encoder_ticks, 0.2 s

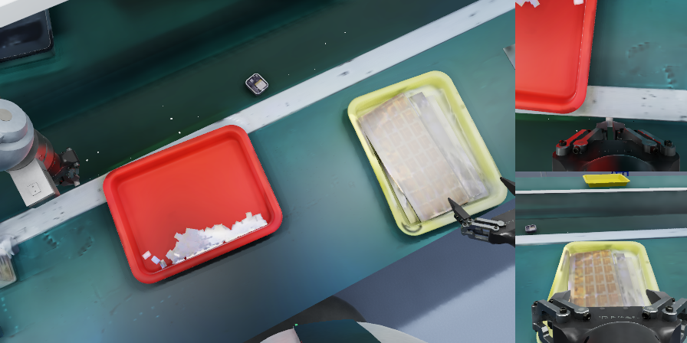R joints -117 71 71 135 27 -28 -30, 305 -341 135, 80 20 -56, 25 -97 1, 103. L joints 114 28 -55 -99 18 -30 44, 425 401 67, 6 2 -100, -40 92 -1, 9. Camera 147 70 938, 28 -3 -96, -12 -99 0
717,2856,2854,3582,2350,1731,1704,103,3350,2370,1425,927,2251,1701,2554,9

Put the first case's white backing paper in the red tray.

717,2856,2854,3582,2350,1731,1704,103,3346,2409,1417,899,2170,1743,2596,6
